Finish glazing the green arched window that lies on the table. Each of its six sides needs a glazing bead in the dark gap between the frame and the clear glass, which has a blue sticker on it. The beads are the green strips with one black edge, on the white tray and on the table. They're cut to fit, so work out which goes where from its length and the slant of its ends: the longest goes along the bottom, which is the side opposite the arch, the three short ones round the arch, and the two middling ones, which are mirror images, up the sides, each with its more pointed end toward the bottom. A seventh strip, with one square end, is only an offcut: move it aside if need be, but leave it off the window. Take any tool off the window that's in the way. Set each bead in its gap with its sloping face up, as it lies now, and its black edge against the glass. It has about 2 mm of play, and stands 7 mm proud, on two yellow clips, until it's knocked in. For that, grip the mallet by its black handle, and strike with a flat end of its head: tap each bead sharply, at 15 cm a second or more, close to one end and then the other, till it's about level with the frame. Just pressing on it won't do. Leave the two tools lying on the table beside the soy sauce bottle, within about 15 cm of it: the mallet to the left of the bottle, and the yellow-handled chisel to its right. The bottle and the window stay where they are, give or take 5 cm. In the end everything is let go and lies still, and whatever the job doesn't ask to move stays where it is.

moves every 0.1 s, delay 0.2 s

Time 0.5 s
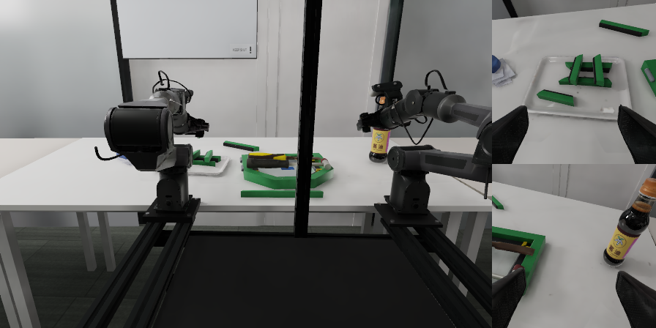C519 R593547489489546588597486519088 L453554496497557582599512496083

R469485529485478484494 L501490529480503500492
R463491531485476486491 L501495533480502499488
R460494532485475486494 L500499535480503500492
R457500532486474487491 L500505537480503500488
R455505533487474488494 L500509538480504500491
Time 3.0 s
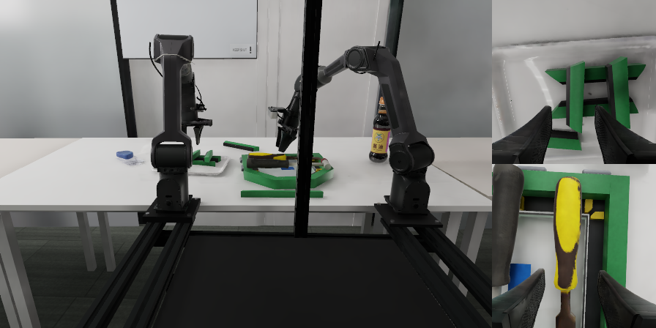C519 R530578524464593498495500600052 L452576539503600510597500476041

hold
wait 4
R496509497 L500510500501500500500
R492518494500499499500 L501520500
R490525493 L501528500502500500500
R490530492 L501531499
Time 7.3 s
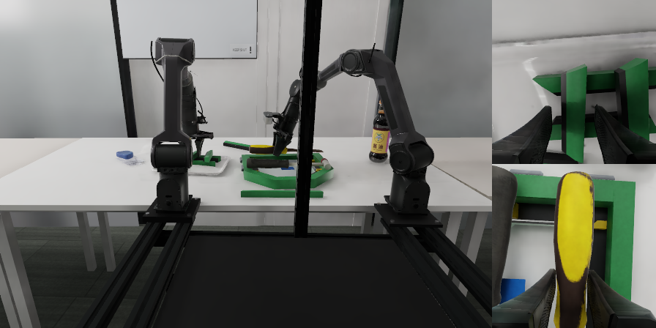C519 R529580527464593503497496600031 L452587539503599511597500476041

R543474567519513500490
R545473565520513500490
R547471563520512499490
R550469561520512499490
R553466559520512498490
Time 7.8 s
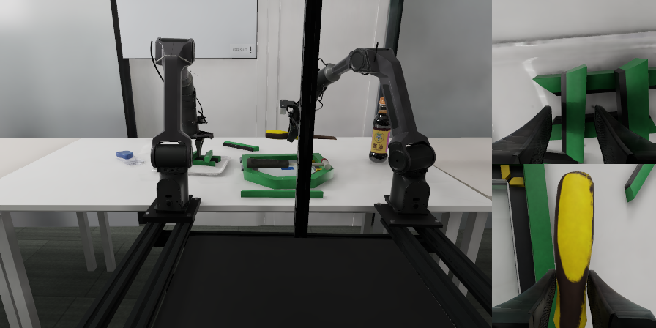C519 R546573550468591527513476596031 L452587539503599511597500476041

R556465555520512498490
R558465553520511497490
R560464549519511496490
R562462546519511495490
R565462542519511495490
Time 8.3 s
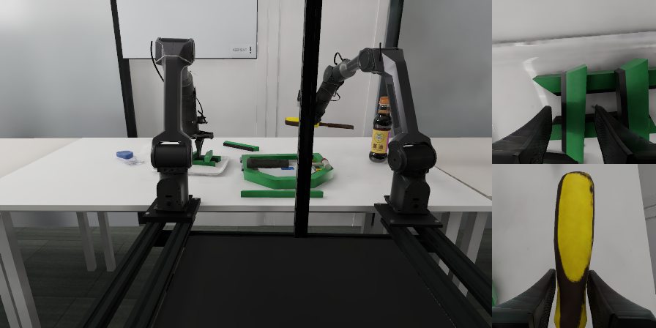C519 R568565569477584549527457586031 L452587539503599511597500476041

R567463539518512495490
R570464534517512494490
R571464530517512494490
R574467524515513494490
R575468520514513494490
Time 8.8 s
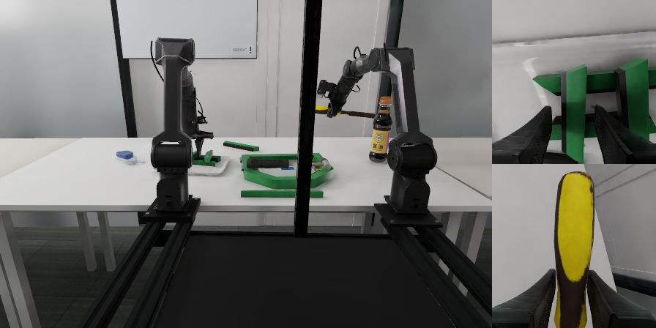C519 R594555581491575565537441572031 L452587539503599511597500476041

R577470514513514495490
R578473510512514495490
R578479503510515496490
R578483498508515497490
R576491490505516500490
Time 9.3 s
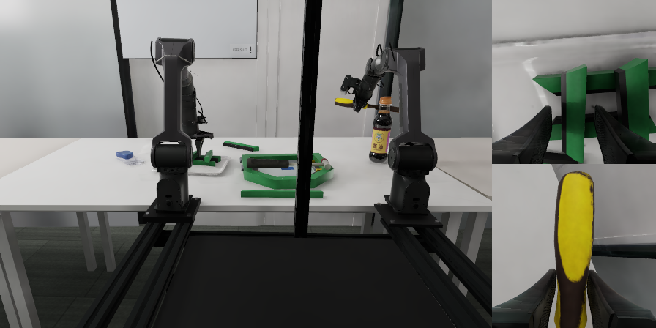C519 R624550583508568573546433558031 L452587539503599511597500476041

R574499483503517503490
R567511475500518506490
R561520470497518509490
R549528464495518514490
R539533460494518517490
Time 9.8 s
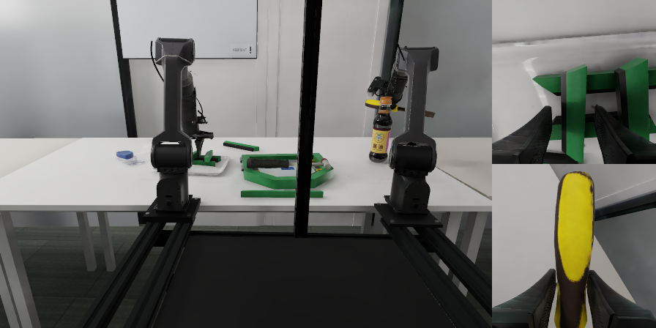C519 R651555574521571567562437547031 L452587539503599511597500476041

R525541455491518520490
R514544452489517522490
R501543451489517524490
R492541451488516526490
R483538454489516526490
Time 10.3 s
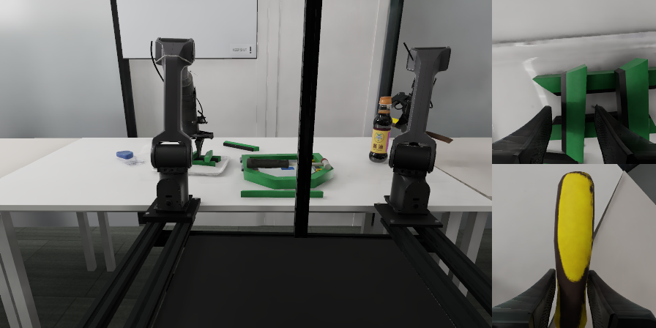C519 R660574554513586550586466537031 L452587539503599511597500476041

R477536456489515526490
R482534469493511519490
R489532482496507512490
R497525494499504505490
R502520499
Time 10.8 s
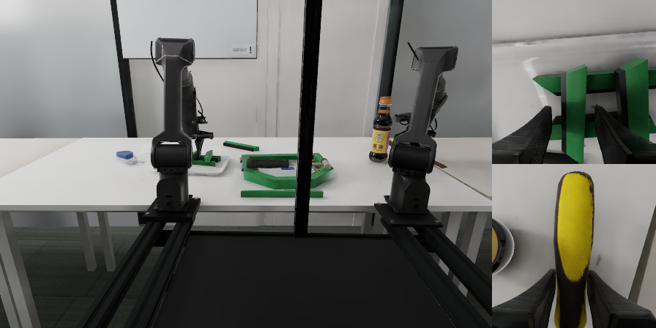C519 R651590538492593537597500522031 L452587539503599511597500476041

R504511501
R505504501
R505501501
R504500501
R504501500
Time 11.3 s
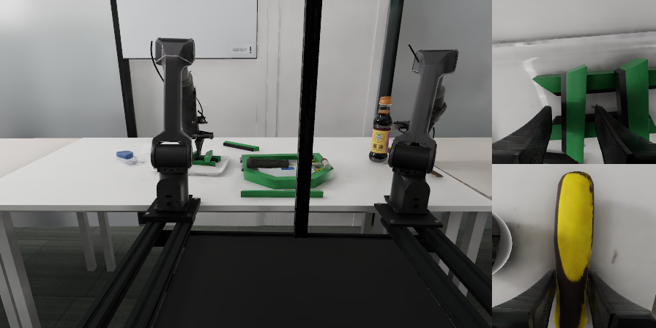C519 R650595537491593536598501521031 L452587539503599511597500476041

R504500500
R504501500
R503500500
hold
hold
hold
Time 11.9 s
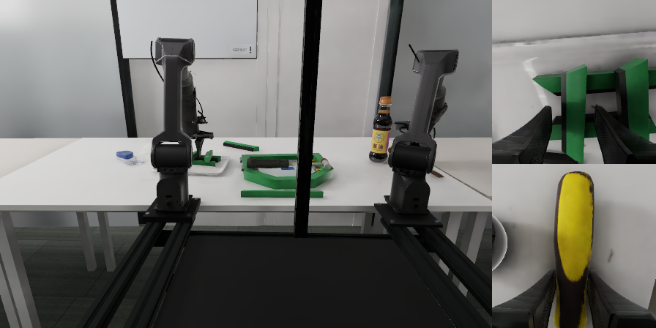C519 R651595537492593537598501521031 L452587539503599511597500476041

hold
R500500500500500500514
R500500500500500500514
R500500500500500500511
hold
hold
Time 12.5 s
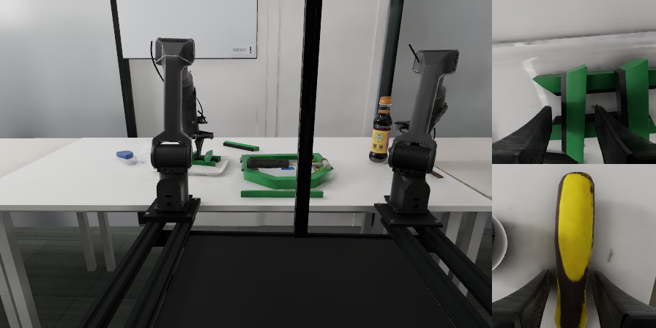C519 R651595537491593537598501521043 L452587539503599511597500476041

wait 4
R501489496
R502477491
R492468479500497500500
R481464468500493500500
R460476457501487499500
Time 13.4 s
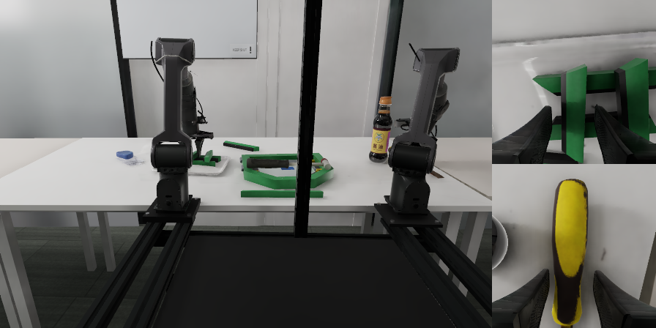C519 R653589536493592539598499520043 L452587539503599511597500476041

R445488451501482498500
R434495451502480497500
R432496455503480496500
R431495460504479495500
R430495462504479494500
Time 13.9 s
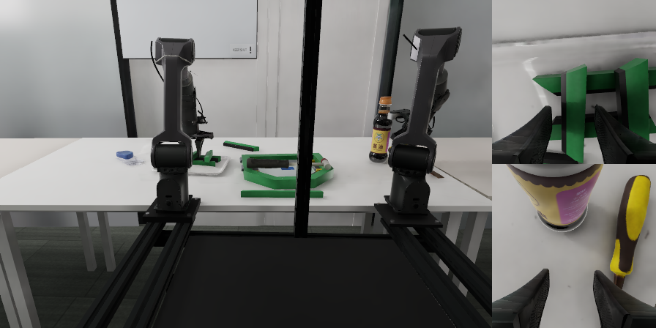C519 R632580517487591539591495541043 L452587539503599511597500476041

R429495464504479493500
R428495465503479492500
R427496468502479491500
R428497470501480490500
R428497474500480490500
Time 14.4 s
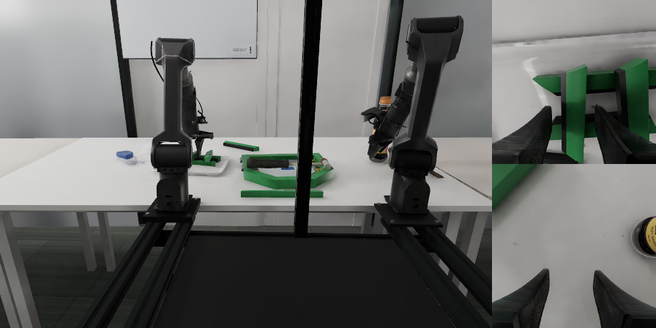C519 R601577504484590541573483566043 L452587539503599511597500476041

R429497477500481489500
R429496483500481488500
R428493489500481487500
R426493496499481486500
R427495498498481485500
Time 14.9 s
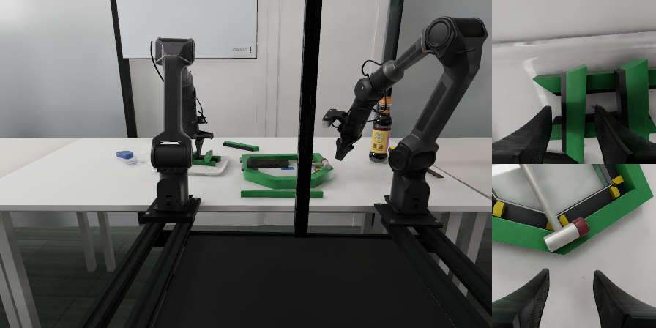C519 R570575496486592536545474585043 L452587539503599511597500476041

R428496502496480484496
R429497505495480484500
R440498507495483486500
R452500507496485487500
R473506503497490491500
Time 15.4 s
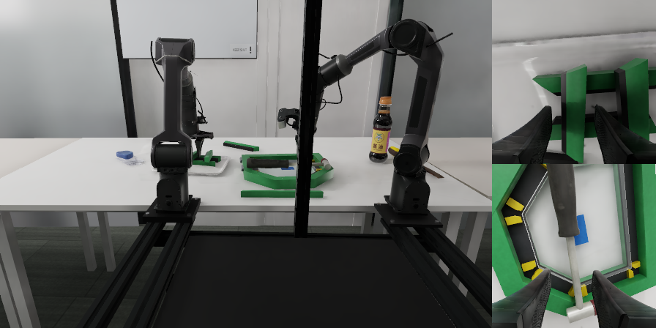C519 R538572499494596528514473595040 L452587539503599511597500476041

R488511500497495494500
R497510498498498496500
R500506498
R500503498
R500502498
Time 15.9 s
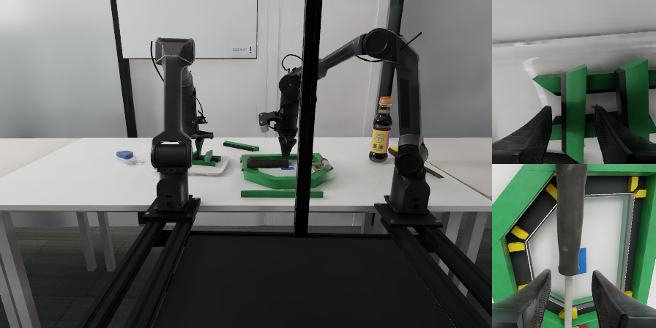C519 R532575500498597525504475597040 L452587539503599511597500476041

R500502498
R500502498
hold
hold
hold
hold
